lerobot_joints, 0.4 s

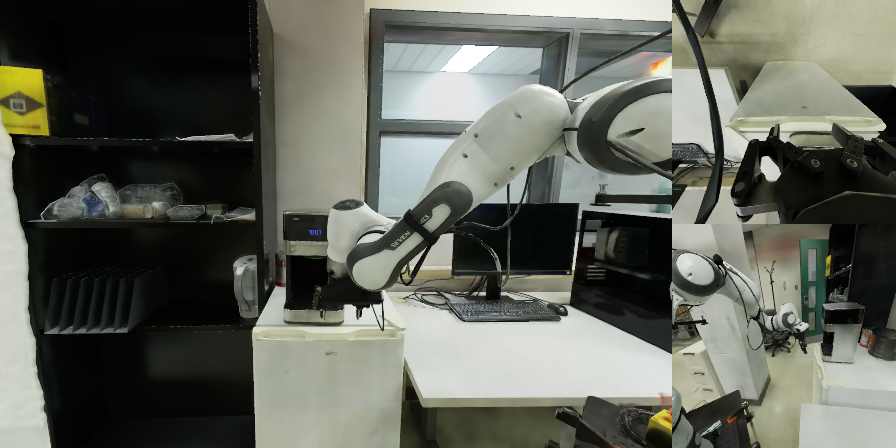R joints 43 29 -27 -107 -9 144 67, 665 179 86, 27 -21 -94, 62 79 0, 88. Camera 150 648 443, 75 -65 -14, -66 -76 1
{"j1.pos": 43.1, "j2.pos": 29.1, "j3.pos": -26.7, "j4.pos": -107.5, "j5.pos": -8.6, "j6.pos": 144.3, "j7.pos": 66.6, "grip.pos": 100}

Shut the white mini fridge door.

{"j1.pos": 43.0, "j2.pos": 29.3, "j3.pos": -26.7, "j4.pos": -106.9, "j5.pos": -8.6, "j6.pos": 144.0, "j7.pos": 66.5, "grip.pos": 100}
